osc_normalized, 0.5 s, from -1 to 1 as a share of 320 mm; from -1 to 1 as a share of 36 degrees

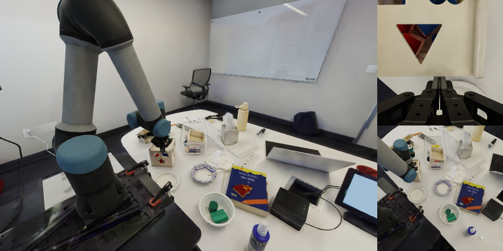R 364 149 145, 1 0 -100, 64 -77 1, 1. Camera -24 -466 663, 63 63 -45, 70 -71 -2

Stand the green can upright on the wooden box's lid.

[-0.004, -0.004, 0.059, 0.000, 0.000, 0.000, 0.03]
